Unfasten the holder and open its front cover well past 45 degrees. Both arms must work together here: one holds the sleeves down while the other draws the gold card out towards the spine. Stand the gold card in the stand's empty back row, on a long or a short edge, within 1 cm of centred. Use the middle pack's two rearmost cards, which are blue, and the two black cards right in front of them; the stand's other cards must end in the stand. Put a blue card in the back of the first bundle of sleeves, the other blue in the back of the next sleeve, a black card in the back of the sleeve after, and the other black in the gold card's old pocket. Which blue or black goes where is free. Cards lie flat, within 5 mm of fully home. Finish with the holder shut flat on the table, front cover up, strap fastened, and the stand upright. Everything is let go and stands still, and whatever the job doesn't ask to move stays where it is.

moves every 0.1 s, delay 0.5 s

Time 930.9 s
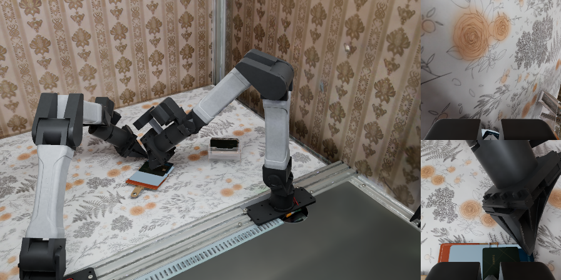C533 R457682491431568525536502593000 L454684507565568533560427533000

R500505499 L496503498
R499502500 L496503498
R499502500 L496503498
L496503498
L496503498
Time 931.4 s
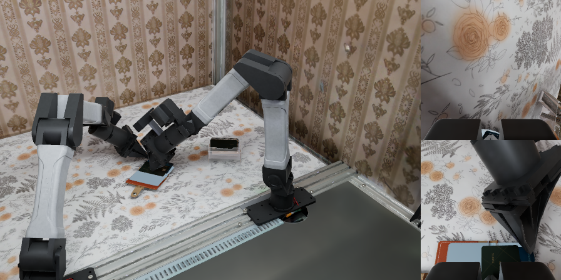C533 R458684491432570524535501594000 L454684507565568533560427533000

L496503498
L496503498
L496503498
L496503498
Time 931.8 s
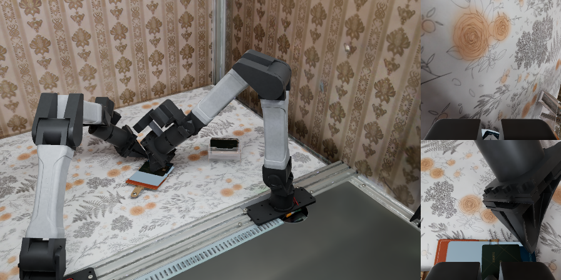C533 R458685491433570523534501594000 L454684507565568533560427533000

R500500500 L496503498
R500498500 L496503498
R499496500501500501500 L496503498
R499495500 L496503498
R499493500 L496503498
R499492501501500502500 L496503498
R498490501502500503500 L496503498
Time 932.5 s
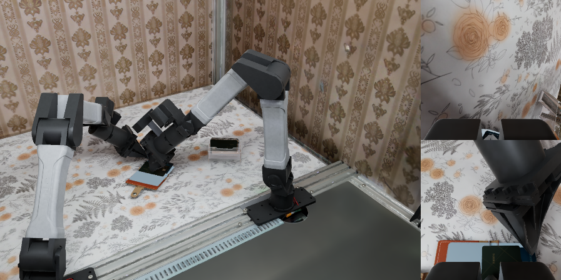C533 R457685491433570523534501594000 L454684507565568533560427533000

R498488501502500503500 L496503498
R498489498501500503500 L496503498
R497489496501500502500 L496503498
R497489494 L496503498
R497489492501500501500 L496503498
R497490492 L496503498
R497490490501501500500 L496503498
R496490488 L496503498
R495491488 L496503498
R494491488 L496503498
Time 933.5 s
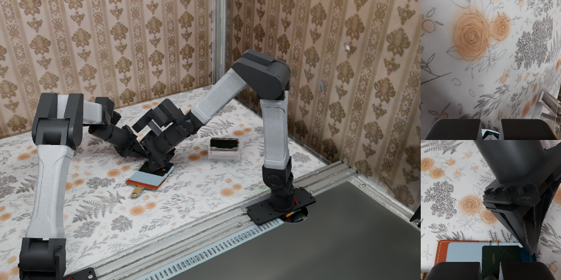C533 R457685491433571523534501594000 L454684507565568533560427533000

R494491487500501503500 L496503498
R494492487500500503500 L496503498
R494492487500500503500 L496503498
R495494491 L496503498
